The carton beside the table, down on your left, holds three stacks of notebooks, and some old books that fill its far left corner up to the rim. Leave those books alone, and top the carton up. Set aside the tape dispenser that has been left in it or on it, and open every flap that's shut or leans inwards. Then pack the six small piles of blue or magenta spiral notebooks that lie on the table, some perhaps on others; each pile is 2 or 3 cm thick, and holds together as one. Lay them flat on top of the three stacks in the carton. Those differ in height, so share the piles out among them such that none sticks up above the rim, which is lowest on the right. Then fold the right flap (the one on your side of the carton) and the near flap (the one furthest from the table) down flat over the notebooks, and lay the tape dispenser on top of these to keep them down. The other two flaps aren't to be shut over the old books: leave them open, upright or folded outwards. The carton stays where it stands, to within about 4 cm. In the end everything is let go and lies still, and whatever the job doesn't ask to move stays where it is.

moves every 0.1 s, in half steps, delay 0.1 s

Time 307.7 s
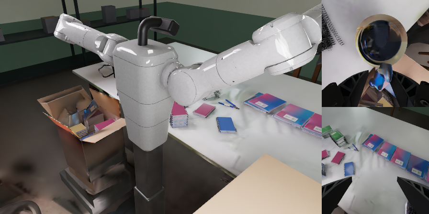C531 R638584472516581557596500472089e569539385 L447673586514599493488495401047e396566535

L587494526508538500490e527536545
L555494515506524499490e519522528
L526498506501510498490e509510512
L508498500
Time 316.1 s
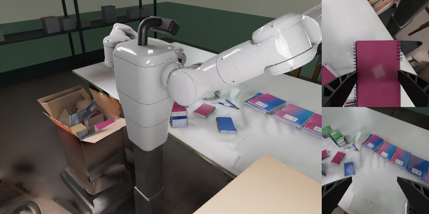C531 R638584472516581557596500472089e569539385 L523668535502598481402499483082e448582570

L476428578501466498490
L475430584503464495490
L469434584503462495490
L464434581503462495490
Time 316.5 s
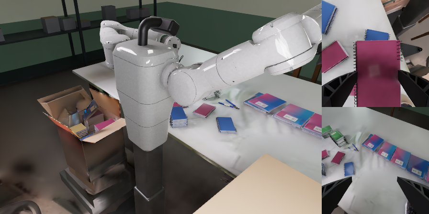C531 R638584472516581557596500472089e569539385 L517655549507598483408500461082e434578567

L460434580501464496490
L455434579501464496490e439488470
L452436575503464495490
L452432575505464495490
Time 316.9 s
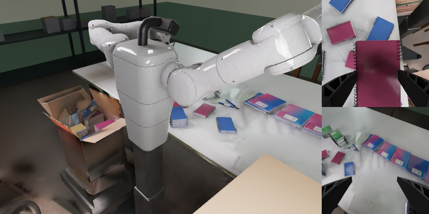C531 R638584472516581557596500472089e569539385 L509644563512598485419501442082e423576562

L473458548503478495490
L494482518501494496490
L500496502
L502496501
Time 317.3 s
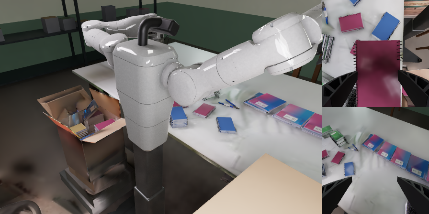C531 R638584472516581557596500472089e569539385 L503636572516598489429504430082e417577559

L502496500
L502496500
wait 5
L496502507500496500490e495502497
L480510529499486496490e483508488
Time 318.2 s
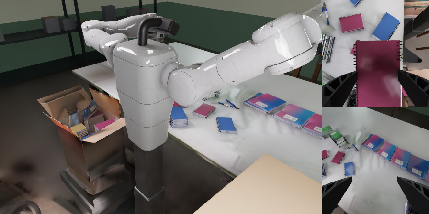C531 R638584472516581557596500472089e569539385 L503636572516598489429504430082e416577558

L459522559499474494490e463516474
L428538585498462492490e447524459
L397552601498452490490e435530444
L358566609498442490490e427534427
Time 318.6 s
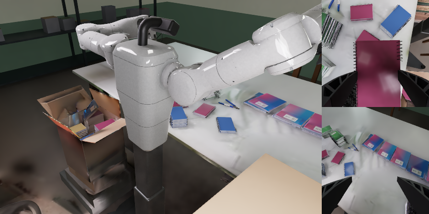C531 R638584472516581557596500472089e569539385 L496639583522597492441507420082e411579554

L322576605500434490490e425538413
L285590587501430494490e428538398
L248606555500426498490e433536387
L226612515500424500490e443532378
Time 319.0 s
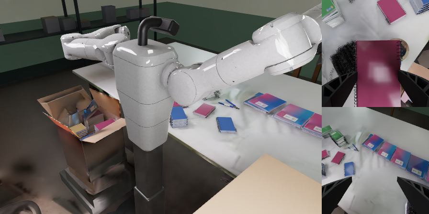C531 R638584472516581557596500472089e569539385 L457656606531595506487511401082e395587535

L213614471499426504490e454528371
L215612427498430507490e469524374
L233604392496434509490e481520379
L262592367494438510490e491514387
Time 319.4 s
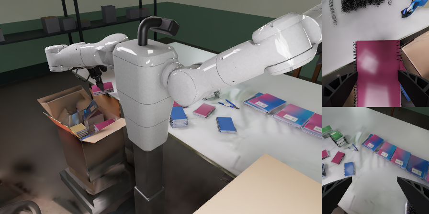C531 R638584472516581557596500472089e569539385 L401678600521595521537512408082e387593510

L301576357496448509490e499510402
L341560362496458509490e504506417
L386542386496470507490e506504439
L435524427497482505490e504502464
